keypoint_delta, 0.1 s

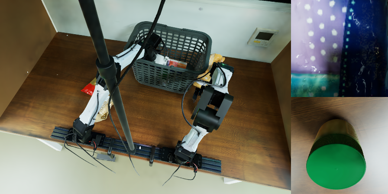R 309 839 442, -4 100 -8, 92 0 -40, 106. L 65 868 770, 31 87 38, -31 47 -83, 69. Camera 963, 0 86 50, 100 0 0

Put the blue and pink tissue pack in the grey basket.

R500500500496500502504500498 L501502500514481532489519466
